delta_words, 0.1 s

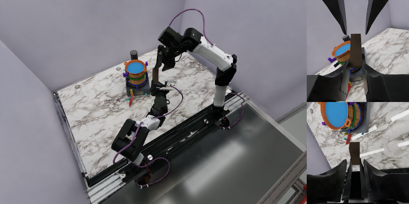R 38 621 622, -44 81 39, 90 40 17, 42. L 16 685 569, -8 -21 97, 90 40 16, 28. Camera 940, 0 85 53, 100 0 0

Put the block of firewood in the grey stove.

R up 2 away 3 tipaway 1 cw 1 open 1 L close 12
